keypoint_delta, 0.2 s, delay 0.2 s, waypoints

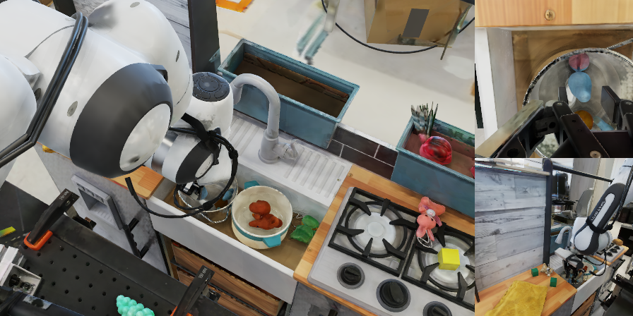R -76 989 581, -9 99 5, 50 0 86, 41. Camera 949, 0 83 55, 100 0 0

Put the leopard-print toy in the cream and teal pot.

R498455497498499495503499503
